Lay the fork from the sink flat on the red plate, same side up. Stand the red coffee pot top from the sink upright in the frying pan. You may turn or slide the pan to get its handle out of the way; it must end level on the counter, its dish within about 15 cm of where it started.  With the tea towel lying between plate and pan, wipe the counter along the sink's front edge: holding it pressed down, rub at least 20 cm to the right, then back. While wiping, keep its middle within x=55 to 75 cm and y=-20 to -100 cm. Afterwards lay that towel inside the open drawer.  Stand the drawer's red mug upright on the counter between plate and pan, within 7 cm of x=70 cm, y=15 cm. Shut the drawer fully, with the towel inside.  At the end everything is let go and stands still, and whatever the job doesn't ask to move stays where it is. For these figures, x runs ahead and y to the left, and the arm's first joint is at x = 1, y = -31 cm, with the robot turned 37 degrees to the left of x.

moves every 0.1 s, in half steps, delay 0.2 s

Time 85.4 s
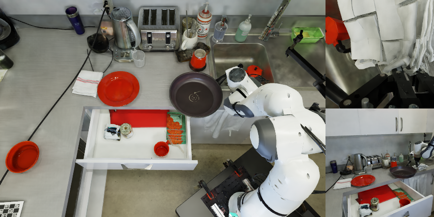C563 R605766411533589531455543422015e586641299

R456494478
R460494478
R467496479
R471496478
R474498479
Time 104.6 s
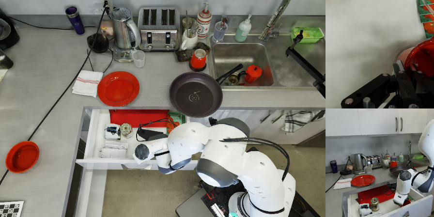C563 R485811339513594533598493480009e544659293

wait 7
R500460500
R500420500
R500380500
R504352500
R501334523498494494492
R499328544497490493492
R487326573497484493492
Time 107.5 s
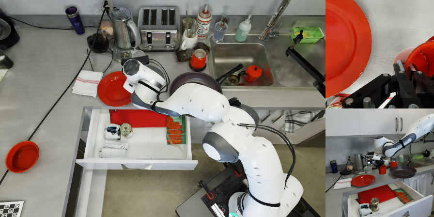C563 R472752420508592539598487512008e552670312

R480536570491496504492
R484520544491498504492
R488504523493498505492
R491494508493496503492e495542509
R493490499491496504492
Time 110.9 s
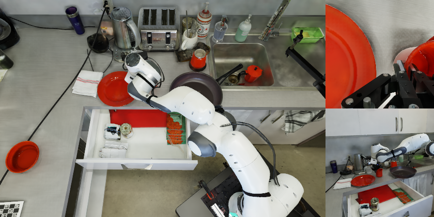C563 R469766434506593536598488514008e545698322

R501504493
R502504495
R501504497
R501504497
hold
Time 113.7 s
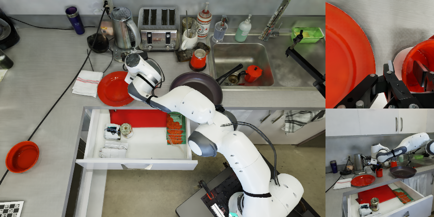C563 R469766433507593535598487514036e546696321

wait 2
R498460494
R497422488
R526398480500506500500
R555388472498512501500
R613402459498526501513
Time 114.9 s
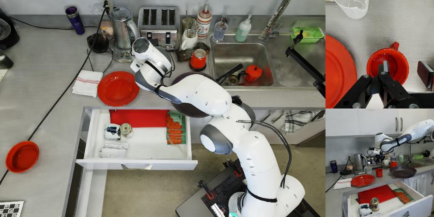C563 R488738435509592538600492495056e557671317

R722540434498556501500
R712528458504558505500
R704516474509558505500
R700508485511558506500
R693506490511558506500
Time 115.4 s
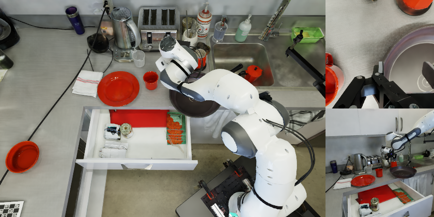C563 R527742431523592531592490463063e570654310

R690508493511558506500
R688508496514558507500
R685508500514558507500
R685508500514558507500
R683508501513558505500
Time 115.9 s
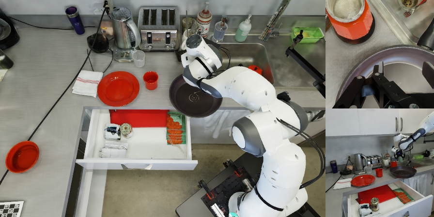C563 R563744435532591527574493433063e578650309

R626504494511542506500
R567502489509526505500
R520502485507514506500
R499502483507510506500
R499502483504508505500
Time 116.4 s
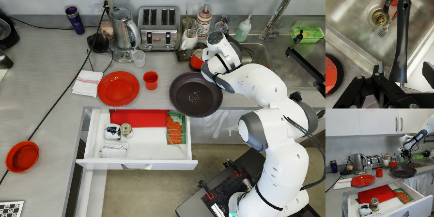C563 R585745437538590523558497419063e582649310

R504502483504506505500
R508500483504506505500
R509498485
R505494487
R501494491
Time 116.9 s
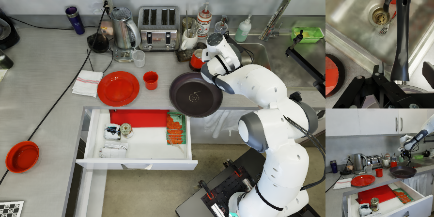C563 R585746436537590524555500417063e582649310

R498496494
hold
R497504503
R500504504
R500504504
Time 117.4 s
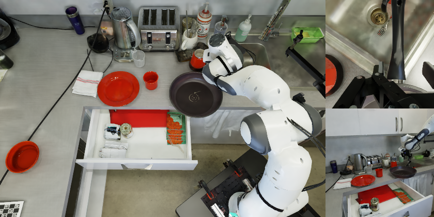C563 R585745434537590524555500416063e583647308

R500504504
R500504504
R500504504
R500504504
R500502504
R500502504
R500502504
R500502504
R500500504
R500500504
R500498504
R500498504
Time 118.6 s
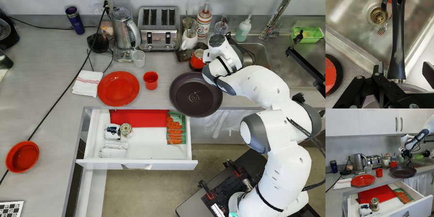C563 R585745434536590524555500416062e583648308

R500498504
hold
hold
hold
hold
hold
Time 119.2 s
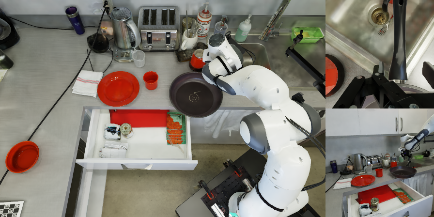C563 R585745435536590525555501416062e583648309

R519530503497498499500
R535562507497496499500
R546584511500494500500
R551596513500494500500
R543588510500494500500
R534572509
R524558511
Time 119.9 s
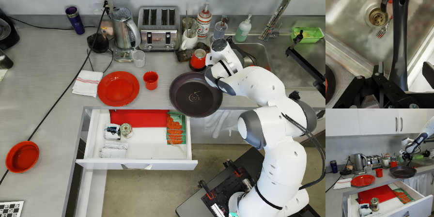C563 R592758437537590524556499417062e583652314

R520550511
R513532510
R508516508
R503504507
R500498504
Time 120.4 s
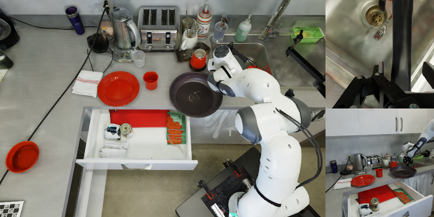C563 R596768439536590524556499417062e583656318

R500496504
hold
hold
hold
hold
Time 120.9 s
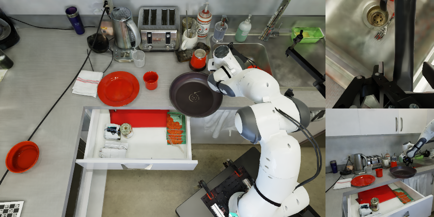C563 R596768439536590525557500418062e583657318

hold
hold
hold
hold
hold
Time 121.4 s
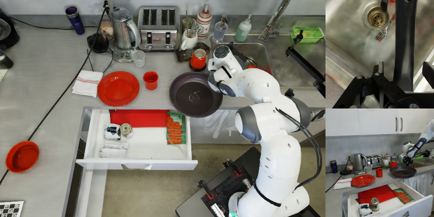C563 R596768440536590525558500418062e583657318

hold
hold
R501500497500500500460
R501500497500500500460
R501500497500500500460
R500500496500500500460
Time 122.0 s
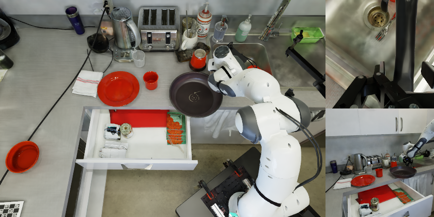C563 R596768440536590525558500418050e584657318

R498500496500500500460
R500500496500500500469
R500500496500502500471
R500500496500502500471
R500500496500502500471
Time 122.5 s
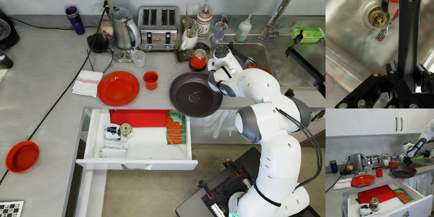C563 R596768440536590525558500418029e584657318

R500500496
R500500496
R500500496
R500500496
R500500496
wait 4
R509494481498510501490
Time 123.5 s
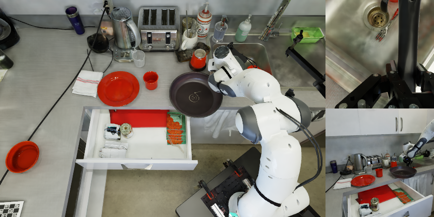C563 R596768439536590525557500418029e584656318

R521486463498520501490
R528484443498532501490
R531480430498538501490
R529480420500544500490
R529480414500546500490
R523480410500548500490
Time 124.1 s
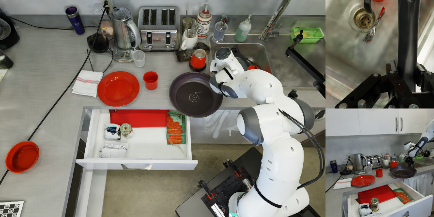C563 R601768430540590518541500409029e584653315

R518480405500550500490
R511480402500552500490
R503480401500554500490
R493480401500556500490
R486480401501556502490
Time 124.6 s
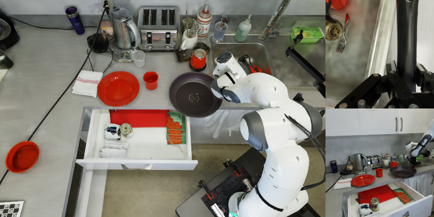C563 R605768412544590504511499401029e583647308

R477480405501556502490
R472478408501554502490
R463478413503552503490
R459478420503552503490
R453482426503550503490
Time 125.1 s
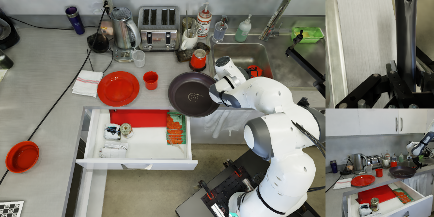C563 R601768393544589489476499403029e583643301

R450486434503548503490
R451492445503544503490
R448498450503540503490
R460498472502528504490
R470498487502516504490
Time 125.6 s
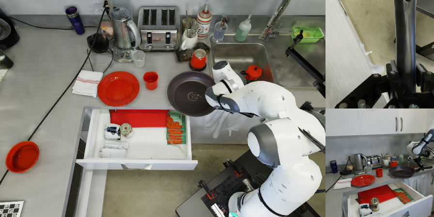C563 R594768379539589477450500414029e584640297

R478498499500508504490
R482496503
R483496505
R483496507
R484496509
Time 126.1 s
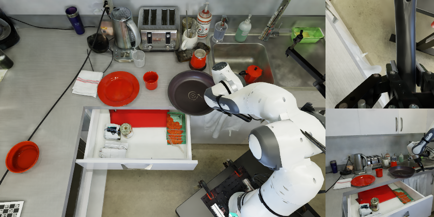C563 R592768376537589475444501417029e584639295

R487498510
R489498509
R489498511
R491498510
R494498511500498500525
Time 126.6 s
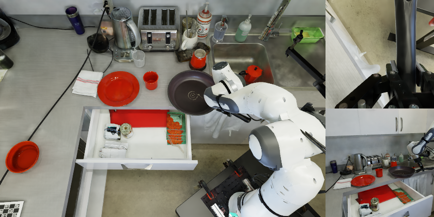C563 R591768376536590475443500418029e584639295

R498498512500498500525
R500498511499498498525
R505498511499498498518
R509500507499500498509
R510502504
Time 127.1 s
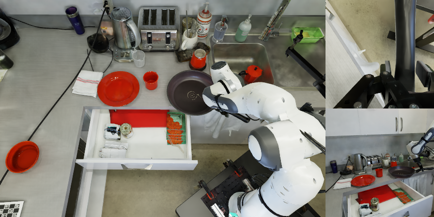C563 R589767377535590475443500418053e583639295

R512502502
R509500501
R504500500
R503498501
hold
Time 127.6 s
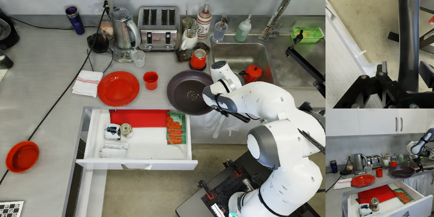C563 R590768377536590475443500418054e583640296

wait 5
R487466510
R474434522
R486430558508492503500
R501440589514488507500
R533470623521482508500
R559498649526480511500
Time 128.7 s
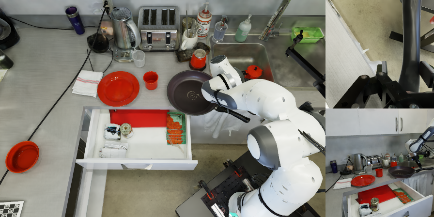C563 R588760384536591478445501416054e583640297

R576524670530474509500
R582540678531472506500
R582552678529466503500
R579558680529462501500
R579566675528456499500
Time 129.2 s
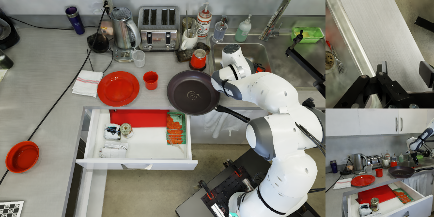C563 R602760412532595500459514410054e585645305

R578570673528454499500
R580578664523456499500
R581584655519458498500
R583592649515462500500
R584596647512462502500
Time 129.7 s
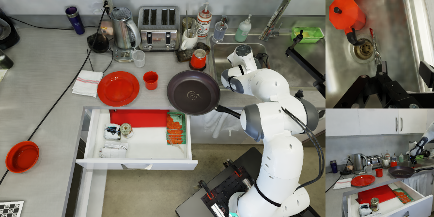C563 R620772440530593523486528405054e590660321

R584598647510464502500
R585598649512464502500
R556570615512474502500
R524544583510484502500
R497520554508492503500
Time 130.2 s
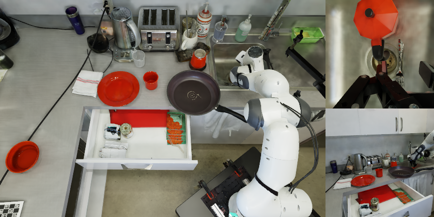C563 R638788461524592531507530405054e602679334

R479502537508496503500
R476494525505498502500
R483496516
R489500509
R494506502
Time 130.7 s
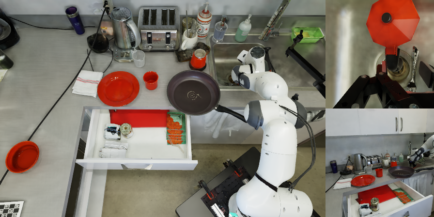C563 R638790467523591535509534406054e606689337

R500508500
R504504498
hold
R504498498
R504496498
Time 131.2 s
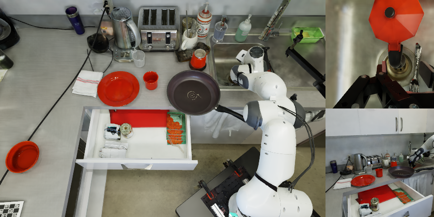C563 R637791468522591535509534406054e605690338

hold
hold
hold
hold
hold
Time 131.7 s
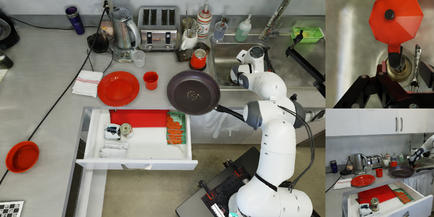C563 R638791468523591535510534406054e605692338

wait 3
R499532509500496500500
R502564521500494500500
R502582530501494502500
R502592536
R506586539
R506576539
R507550532
R506528525
